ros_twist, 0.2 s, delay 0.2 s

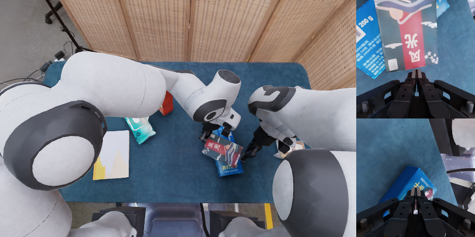R 296 -256 90, -48 38 -79, -67 42 61, 1. L 365 -97 89, -30 9 -95, -82 49 30, 1. Camera 137 11 862, 38 1 -93, 4 -100 1

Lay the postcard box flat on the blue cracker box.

right_twist: {linear: {x: 0.011, y: -0.028, z: -0.016}, angular: {x: 0.00, y: 0.00, z: 0.00}}
right_gripper: {position: 0.000}
left_twist: {linear: {x: 0.011, y: -0.029, z: -0.014}, angular: {x: 0.00, y: 0.00, z: 0.00}}
left_gripper: {position: 0.000}
